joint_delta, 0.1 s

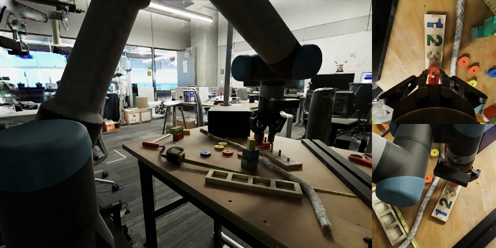R joints -193 -65 99 -126 -85 105, 631 17 46, 4 8 -100, -89 46 0, 33. Camera -1 -319 250, 61 76 -21, 78 -63 -2

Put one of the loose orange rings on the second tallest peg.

R500500502499500500512
